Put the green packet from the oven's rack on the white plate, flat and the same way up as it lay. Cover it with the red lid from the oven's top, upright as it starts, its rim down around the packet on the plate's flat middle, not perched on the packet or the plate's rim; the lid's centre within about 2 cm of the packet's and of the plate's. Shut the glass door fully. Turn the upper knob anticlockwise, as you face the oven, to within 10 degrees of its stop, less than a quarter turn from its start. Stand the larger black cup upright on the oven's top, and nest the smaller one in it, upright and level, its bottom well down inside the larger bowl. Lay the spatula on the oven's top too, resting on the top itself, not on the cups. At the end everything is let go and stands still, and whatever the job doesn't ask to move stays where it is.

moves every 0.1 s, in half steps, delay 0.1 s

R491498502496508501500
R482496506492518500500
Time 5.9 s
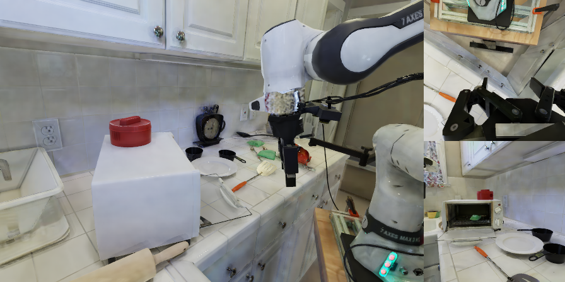C518 R549563369522598499481503402088e650462364

R467498509485532501500
R454502512479542503500
R445508514475548502500
R441514515473550502500
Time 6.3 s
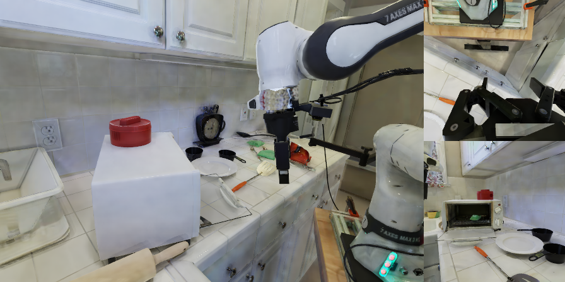C518 R545563370519597488465495406088e646461365

R439516514473550502500
R439516514473550502500
R439514514475550502500
R441512515475550502500
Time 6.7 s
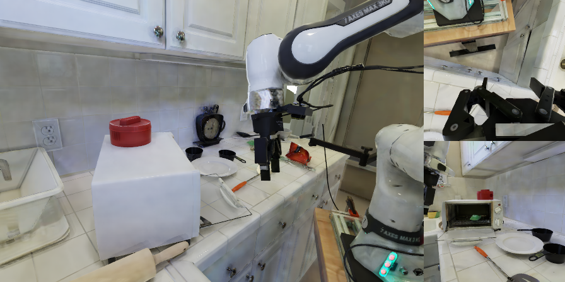C518 R538565372513595471444483419088e639459367

R441512515473550502500
R440512517473552502500
R440512518473552502500
R442512519473550500500
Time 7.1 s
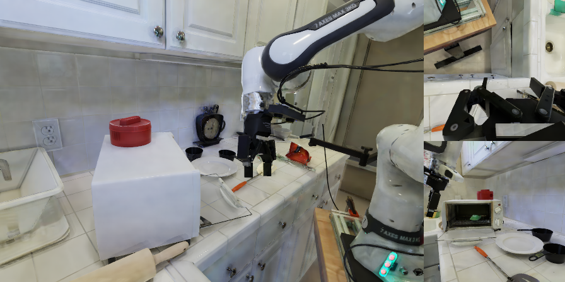C518 R530567374503590456426472438088e633458370

R442512519473550500500
R441512521473550500500
R441512523473550500500
R443512523473550500500
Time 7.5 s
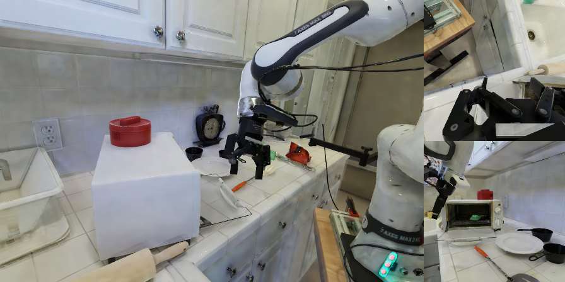C518 R522569377490583445415465462088e628458373

R443512523473550500500
R443510523473550500500
R444510526473550500500
R444510526471550499500
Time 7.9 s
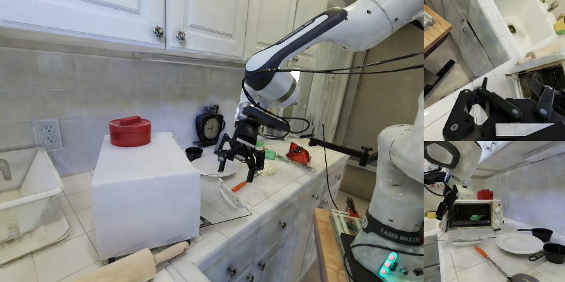C518 R514571379475575438409460488088e623458375

R446510526471550499500
R448512529471550499500
R450512529472550497500
R450512529472550497500
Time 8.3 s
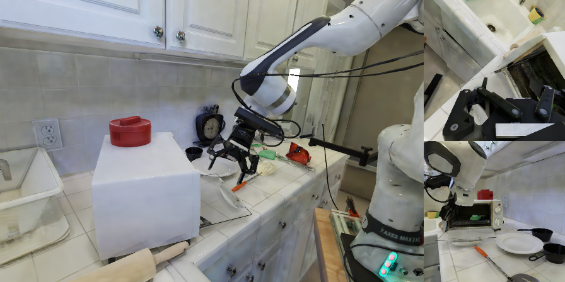C518 R507572383459565436410460516088e618458378

R452512530472548497500
R454510528472548497500
R454510530472548497500
R456510530472550495500
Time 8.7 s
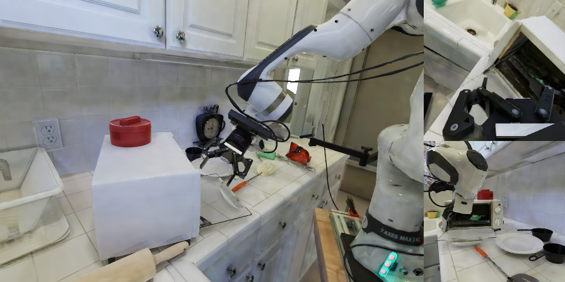C518 R499573386445556438417464542088e613459380

R456510530470550495500
R458510529470548495500
R459512527470548495500
R459512525470548495500
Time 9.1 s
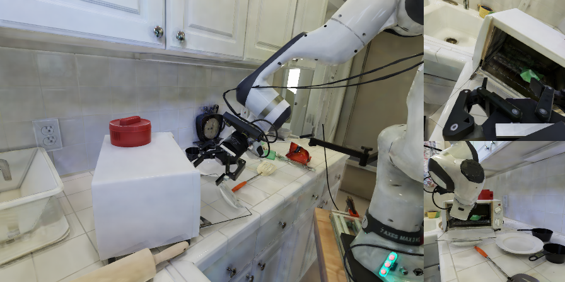C518 R492574390431547446430472566088e610459381

R458512523471548493500
R458512521471548493500
R458512521473546493500
R462510520475542494500
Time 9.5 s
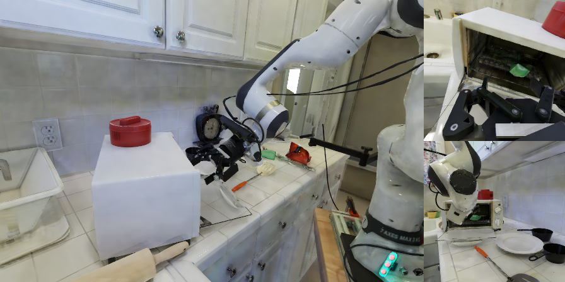C518 R486575394419541457448484584088e606460381

R467508517479534495500
R472508514483528494500
R474508512487522495500
R475508508487520495500
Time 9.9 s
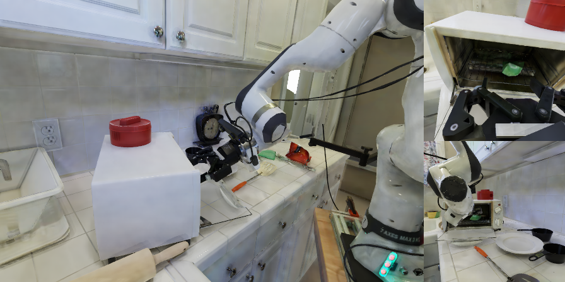C518 R483576396414538466460492591088e604461381

R475508508487520495500
R476508507489520495500
R478508507489518495500
R483506504493512496500
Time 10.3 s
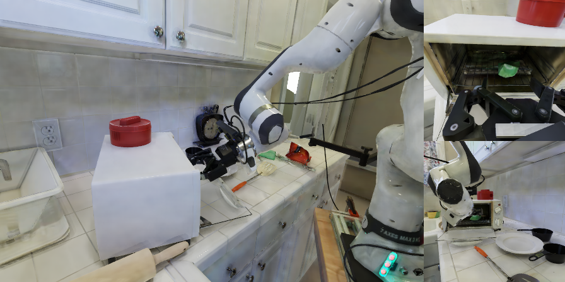C518 R480576398411536471468497595088e602461381

R489506503495508495500
R493504502497506495500
R496504501497506495500
R496502499497504497500
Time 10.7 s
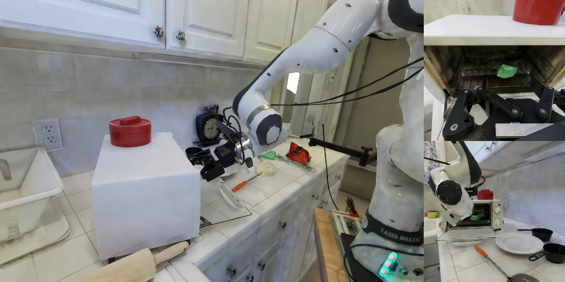C518 R479577398411537472470498595088e601462381

R496502499497504497500
R496502499
hold
hold
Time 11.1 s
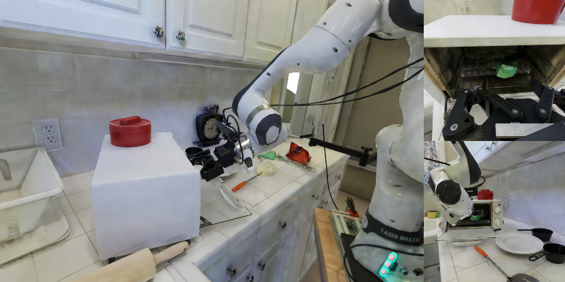C518 R478577398411537473471500596088e601462381

hold
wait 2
R479510501501502496500
R456520504502502492500
R433528498504502491500
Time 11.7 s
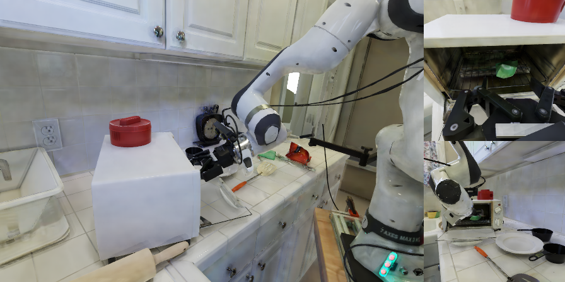C518 R477577398411539474472500596088e599463381

R415534494504502491500
R414534490501500494500
R418530489
R426528490
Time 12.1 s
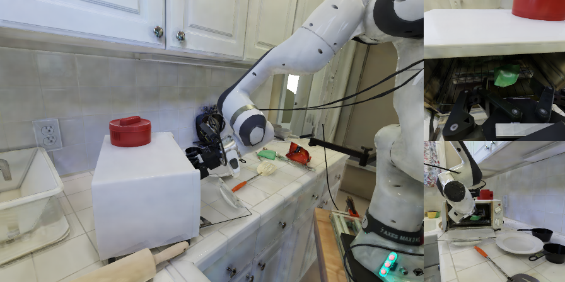C518 R465581396413542475472500596088e591466382

R430522493
R451516497
R471510501
R486506505
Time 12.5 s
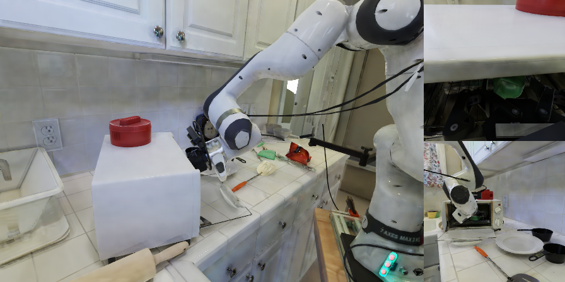C518 R457583394413542475472500596088e584469382

R496502507
R499500506
R501498504
R501498504
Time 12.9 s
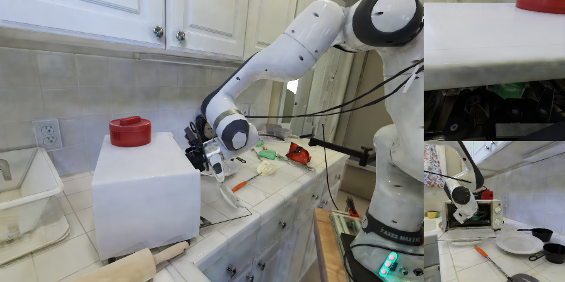C518 R457584395413542475473500596088e583470382

hold
R501500502500502500460
R501500502500500500460
R501498502502500500460
R501498502502500500460
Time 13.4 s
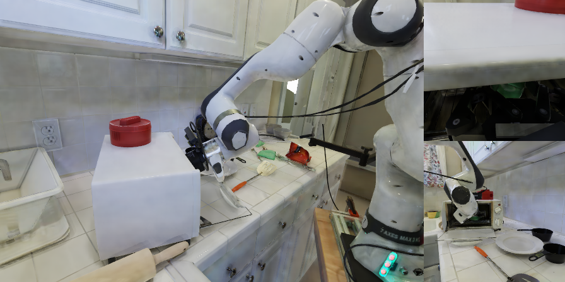C518 R457584395413542475473501596066e583470382

R501498502502500500460
R502498500502500500460
R504504501500500500460
R506504499500500498460
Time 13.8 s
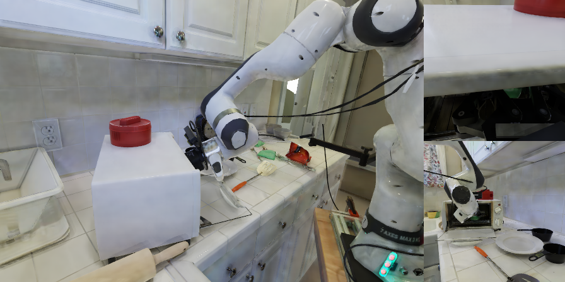C518 R456583395413542476473500596050e583470382

R506504499500500498460
R506504499500500498460
R506506499
R506504499
R506504499
R506504499
R518492504
R529480509
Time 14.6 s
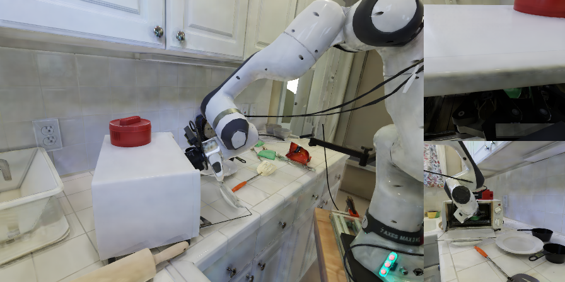C518 R456583395413542476473500596050e584469382

R555476517
R578472525
R593468531
R577466521497496503490
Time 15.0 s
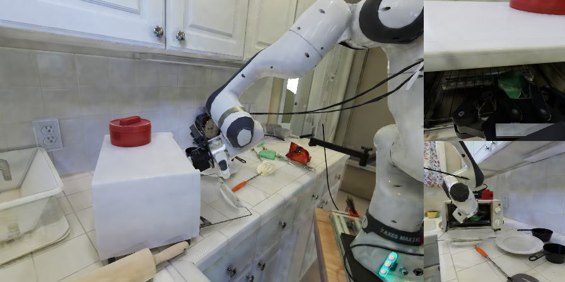C518 R464583400414545478475499597050e588467382

R576456518496496507490
R575446514494494509490
R580438517494494509490
R563440513494494509490
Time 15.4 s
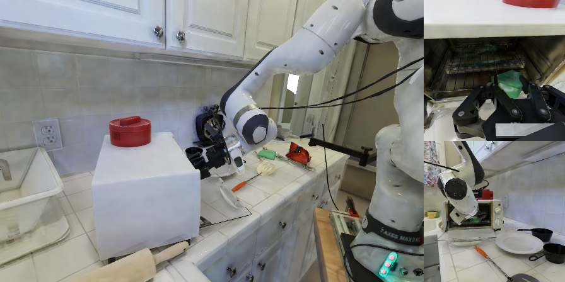C518 R476582405414547479475498597050e596463382

R556436526493496511490
R549436536493496511490
R548436547492496508490
R538442540492496508490
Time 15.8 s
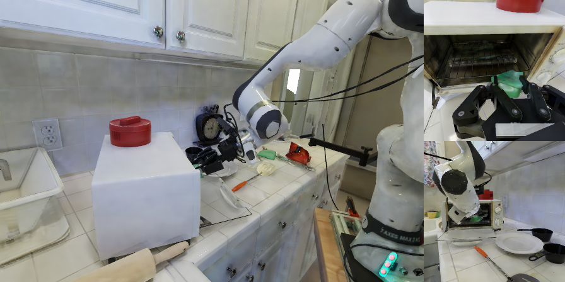C518 R485578412414547479475498597050e604461382

R527446535494496509490
R516452528494494509490
R510456525494494509490
R507460524492494508490
